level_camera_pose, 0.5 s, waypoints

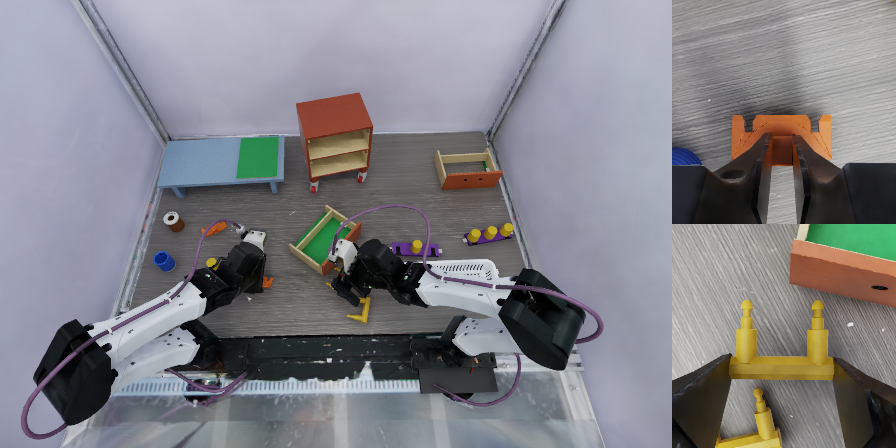R 16 873 340, -68 66 33, 43 0 90, 68. L -220 886 356, 12 78 61, 98 0 -19, 16. Camera 929, -1 86 51, 100 1 0
R504718335432566533543500590068 L445721339512578561598500481016

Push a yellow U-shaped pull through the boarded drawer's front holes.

R516717348439564546560500580026 L459713346518588545597478505000
